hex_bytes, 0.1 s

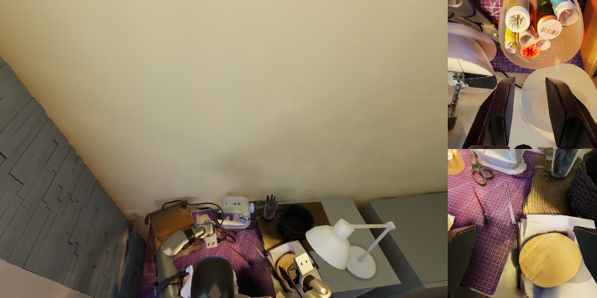R 230 923 260, -37 58 73, 91 5 42, 82. L -103 1024 460, -8 88 46, -99 0 -17, 26. Camera 1122, -2 72 69, 100 3 0

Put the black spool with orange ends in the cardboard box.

8008008008008008000008098018107FF7EE7FEB03
